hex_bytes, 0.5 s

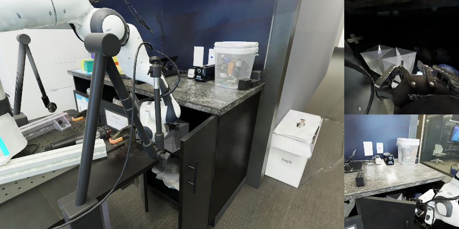R 0 496 1035, 32 30 90, 94 1 -34, 48. Camera 695, 0 38 92, 100 0 0

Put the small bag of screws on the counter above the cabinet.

8077FA94B79F7B38216D3
